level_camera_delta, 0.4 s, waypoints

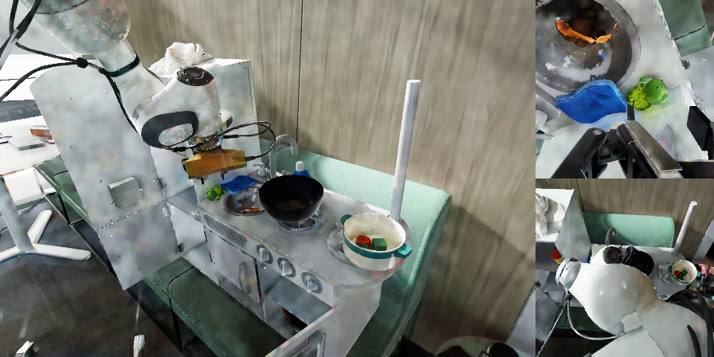R -157 361 762, -5 87 50, -95 10 -28, 54. Camera 880, 0 43 90, 100 0 0

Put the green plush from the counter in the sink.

R496550521513498503510
